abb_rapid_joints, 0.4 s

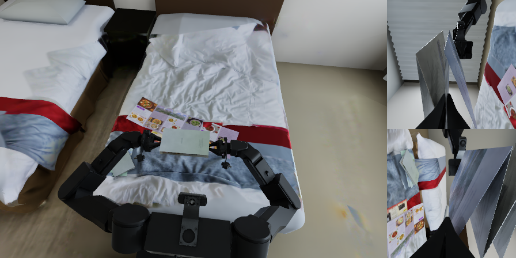R joints -46 37 38 -108 31 30 -45, 401 -45 285, -1 100 -4, 1 4 100, 0. L joints 43 -58 -36 107 -17 -16 54, 386 163 319, 0 -100 4, -1 -4 -100, 1. Camera -101 -2 1152, 57 3 -82, 9 -100 3
T_ROB_R: MoveAbsJ [-45.6,37.3,37.6,-107.7,31.1,29.6,-45.1], vmax, fine, tool0;
T_ROB_R: g_MoveTo 0.0;
T_ROB_L: MoveAbsJ [42.7,-58.4,-35.8,106.6,-16.9,-15.8,54.2], vmax, fine, tool0;
T_ROB_L: g_MoveTo 1.3;

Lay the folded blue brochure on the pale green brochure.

T_ROB_R: MoveAbsJ [-46.5,36.4,37.5,-107.2,30.5,30.0,-44.9], vmax, fine, tool0;
T_ROB_L: g_MoveTo 0.0;
